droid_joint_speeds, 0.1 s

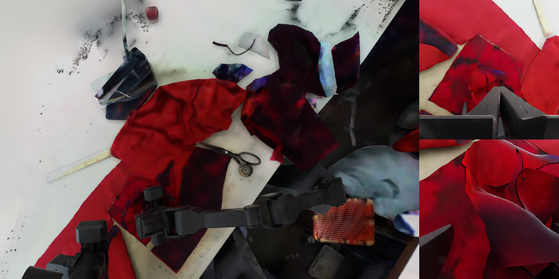R joints 50 149 129 -30 4 -5, 423 264 32, 46 45 -77, 79 -61 11, 86. L joints 19 120 129 -79 12 -25, 450 343 220, 38 -9 -92, 60 -73 32, 0. Camera 354 12 836, 10 -11 -99, -74 -67 0

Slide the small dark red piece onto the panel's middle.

[0.01, 0.02, 0.01, 0.00, 0.01, 0.01, 0.00, -0.01, 0.17, 0.14, -0.07, 0.04, -0.11, 1.00]
